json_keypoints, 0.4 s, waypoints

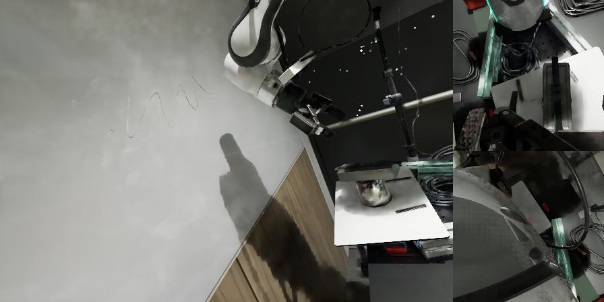R 320 22 272, -62 2 -78, 23 96 -15, 88. Camera 218 609 435, 60 -78 -18, -76 -49 -42
{"arm": {"points": [394.9, 19.4, 366.3, 308.0, -30.0, 280.8, 332.5, 74.0, 264.1]}}

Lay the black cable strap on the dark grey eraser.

{"arm": {"points": [393.4, 19.4, 368.9, 307.5, -29.0, 281.7, 331.6, 75.5, 267.1]}}
